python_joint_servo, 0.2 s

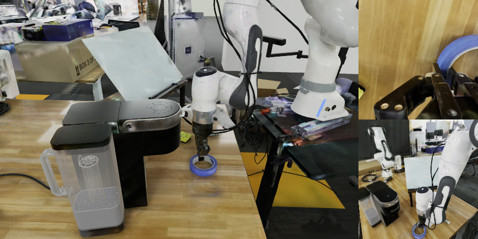R joints -1 42 7 -128 -24 170 26, 495 91 17, 0 1 -100, -1 100 1, 14. Camera 703 781 590, -15 -86 -49, -99 17 1
arm.servo_j([-0.015, 0.741, 0.122, -2.236, -0.412, 2.961, 0.448])
arm.gripper.move(0.014)

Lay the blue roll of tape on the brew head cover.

arm.servo_j([-0.022, 0.726, 0.129, -2.244, -0.409, 2.952, 0.445])
arm.gripper.move(0.000)
